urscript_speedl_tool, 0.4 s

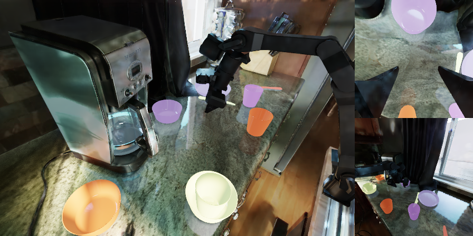R 119 340 542, -28 95 13, 19 -8 98, 86. Camera 428, 1 61 80, 100 -1 0

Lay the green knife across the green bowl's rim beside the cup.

speedl(in_tool([-0.187, 0.283, 0.019, 0.04, -0.23, 0.32]), a=5)
rq_move(1)
